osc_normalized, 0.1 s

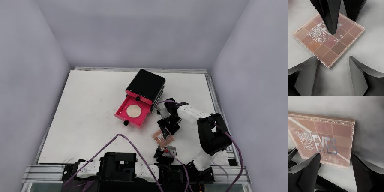R 216 -174 21, -14 26 -96, 53 -80 -29, 53. L 137 -144 19, 96 -16 -22, -18 -98 -5, 58. Camera -99 0 938, 55 -2 -84, 0 -100 3

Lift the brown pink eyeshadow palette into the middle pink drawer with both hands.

[-0.009, -0.006, 0.006, 0.006, 0.005, -0.056, -0.18, -0.006, 0.011, 0.000, 0.007, -0.003, -0.058, -0.33]
